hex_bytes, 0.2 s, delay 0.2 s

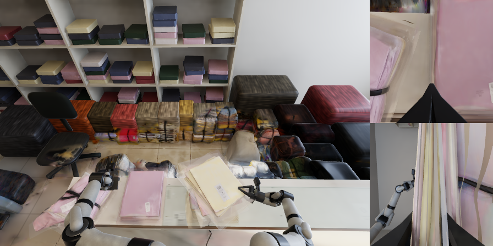R 298 1048 496, -94 -3 35, -3 100 2, 28. L -420 1004 510, 0 93 37, 100 0 0, 0. Camera 1212, -1 71 71, 100 2 0

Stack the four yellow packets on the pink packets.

8007EA8137FF7FE807C05800800800800800800FFF
